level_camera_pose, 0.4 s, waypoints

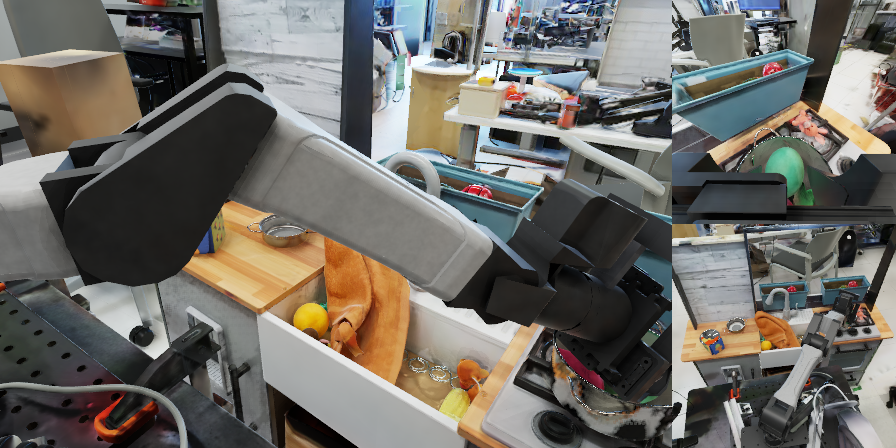R 306 352 346, 86 46 22, 24 1 -97, 69. Camera 599, 0 47 88, 100 0 0
R576588337586546522524501403069

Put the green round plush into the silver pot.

R575577336586547522524501403068
